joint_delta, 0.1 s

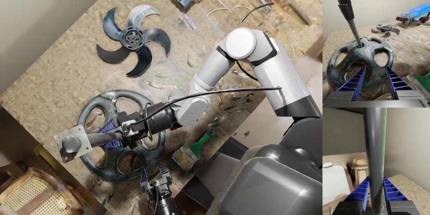R joints -81 -50 96 -111 56 38 44, 452 102 365, 56 83 0, 83 -56 1, 37. L joints 25 40 -32 -120 -16 5 61, 267 108 125, 75 -53 -40, -58 -82 0, 60. Camera 307 -32 1166, 5 -8 -100, -83 -56 0

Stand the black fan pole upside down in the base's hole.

R524516504525529502515463 L500500500500500500500502
